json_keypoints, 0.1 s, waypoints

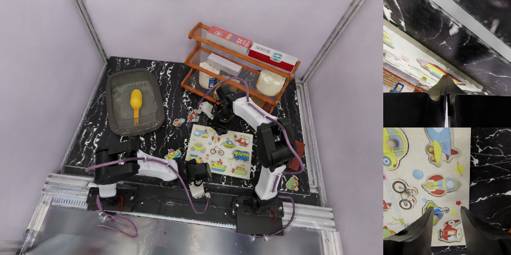R 327 -138 73, 4 34 -94, 98 -19 -3, 35. L 174 -28 15, 43 -26 -87, -36 83 -42, 0. Camera -165 -34 975, 48 3 -88, 6 -100 1
{"right": {"points": [322.7, -179.3, 186.0, 300.3, -133.1, 74.2, 354.0, -143.3, 72.6]}, "left": {"points": [123.1, 2.3, 118.6, 170.8, -20.0, 10.4, 178.0, -36.7, 18.8]}}

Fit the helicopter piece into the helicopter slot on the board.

{"right": {"points": [361.8, -100.7, 179.5, 365.0, -59.0, 63.7, 402.4, -99.4, 63.2]}, "left": {"points": [118.3, 14.1, 101.8, 157.5, -2.8, -10.8, 165.4, -19.8, -3.7]}}
